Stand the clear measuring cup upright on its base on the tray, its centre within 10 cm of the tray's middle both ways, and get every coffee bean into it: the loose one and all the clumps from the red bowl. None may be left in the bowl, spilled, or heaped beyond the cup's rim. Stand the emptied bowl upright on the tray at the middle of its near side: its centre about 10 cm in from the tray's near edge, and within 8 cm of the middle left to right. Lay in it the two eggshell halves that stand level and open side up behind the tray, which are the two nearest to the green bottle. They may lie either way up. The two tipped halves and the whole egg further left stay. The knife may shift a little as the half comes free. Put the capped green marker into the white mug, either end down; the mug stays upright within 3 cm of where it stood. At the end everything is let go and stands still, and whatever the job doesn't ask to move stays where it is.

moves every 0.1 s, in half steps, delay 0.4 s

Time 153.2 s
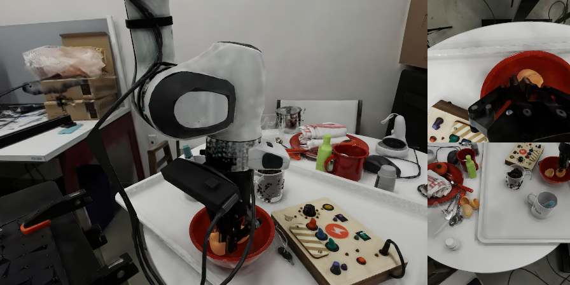C523 R501585336489599491434500575016e465418325

R490404494
R484366490
R482338491
R479324492
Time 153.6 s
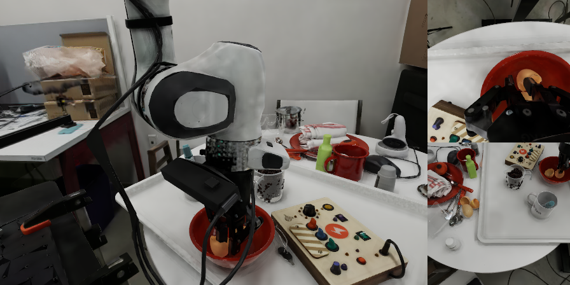C523 R501584337490599491434500575022e463416324

R483322497
R485326501
R488350503501500502540
R488372503501500502540
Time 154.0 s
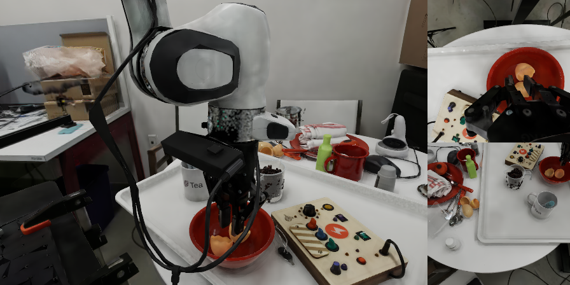C523 R503568337490599490434501575022e454406319

R484418499501500502540
R482454495500500504540
R480480494500500504540
R480494494500500504533
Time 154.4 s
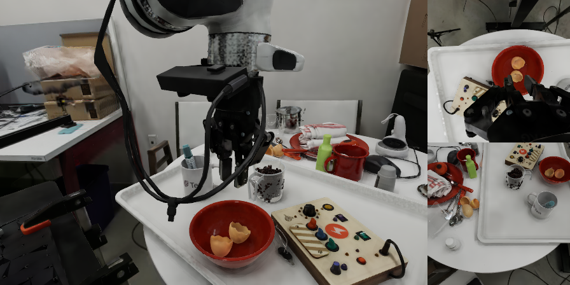C523 R505545338490599490434501575033e440396310

R482496495499500503524
R482494495499500503516
R486494498499500503507
R488492499
